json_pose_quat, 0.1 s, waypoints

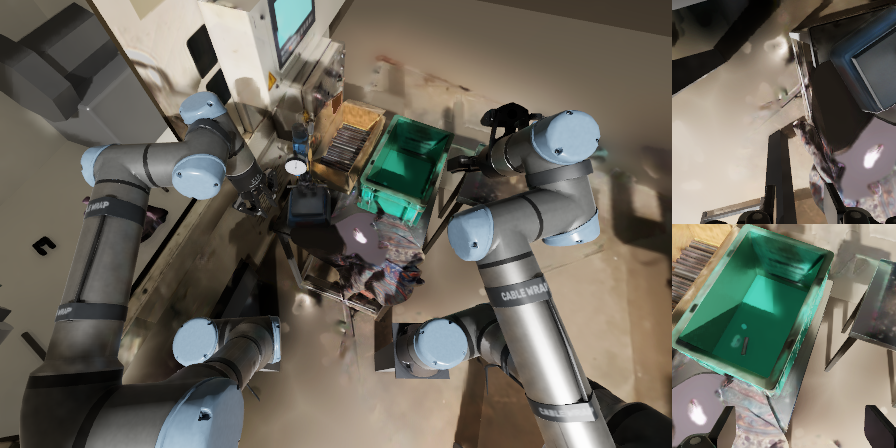R 374 -370 432, 49 -1 -87, -3 -100 0, 87. L 317 138 334, -10 -21 -97, 83 -56 3, 36. Camera -83 -41 1017, 46 0 -89, 1 -100 0
{"right": {"position": [0.374, -0.370, 0.432], "rotation": [0.002, 0.968, -0.013, 0.252], "gripper": 0.087}, "left": {"position": [0.317, 0.138, 0.334], "rotation": [0.069, 0.877, 0.465, -0.096], "gripper": 0.036}}

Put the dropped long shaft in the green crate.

{"left": {"position": [0.262, 0.234, 0.314], "rotation": [0.050, 0.773, 0.626, -0.092], "gripper": 0.039}}
